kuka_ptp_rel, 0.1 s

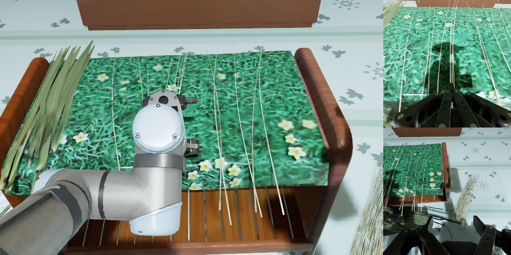R joints -72 -54 -111 -78 82 16, 378 -293 244, 48 1 -88, 0 -100 -1, 88. L joints -91 -89 -125 -21 94 -5, 552 117 29, 57 6 -82, 10 -100 0, 2. Camera -15 8 662, 71 7 -70, 6 -100 -5

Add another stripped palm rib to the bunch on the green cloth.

L: GRIP(0.1)
